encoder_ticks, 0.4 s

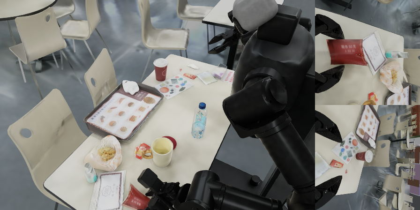R joints 4 -7 -48 -130 32 47 93, 374 -453 233, 76 29 -58, 36 -93 1, 92. L joints 48 15 33 -136 26 52 -12, 249 418 47, 63 2 -78, 4 -100 1, 72. Camera -26 755 967, 38 -62 -69, -86 -52 0
2089,1968,1503,573,2410,2579,3102,92,2596,2216,2427,499,2347,2641,1917,72

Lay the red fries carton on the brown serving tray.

2089,1968,1503,573,2410,2579,3102,92,2519,2244,2506,350,2486,2856,1994,69
